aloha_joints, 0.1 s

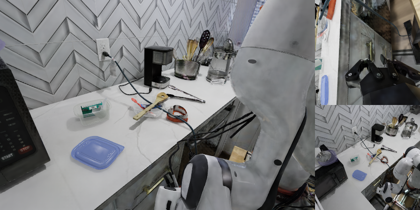R joints 14 9 44 -155 -69 121 45, 286 196 -97, 53 -51 -68, -75 10 -66, 42. Camera 155 508 446, 49 -70 -52, -80 -60 5
[0.246, 0.152, 0.771, -2.700, -1.202, 2.117, 0.787, 0.48]

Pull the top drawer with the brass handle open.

[0.247, 0.156, 0.774, -2.694, -1.210, 2.103, 0.799, 0.48]
